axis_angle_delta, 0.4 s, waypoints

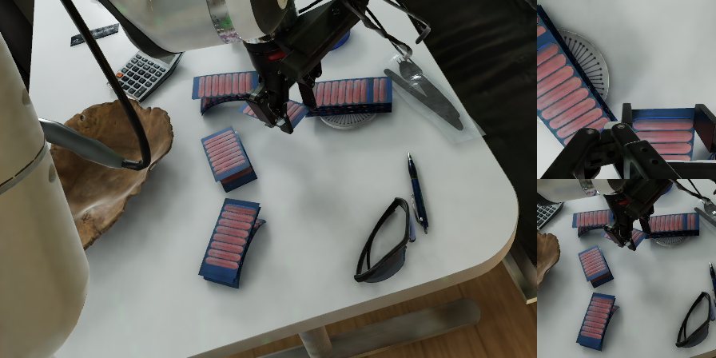R 544 14 71, -8 -5 -100, -88 48 5, 56. Camera -17 -219 717, 54 31 -78, 18 -95 -25

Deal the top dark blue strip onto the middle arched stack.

position: -4.5 7.0 0.2; rotation: -0.17 0.00 -0.99 23.2; gripper: 4.5
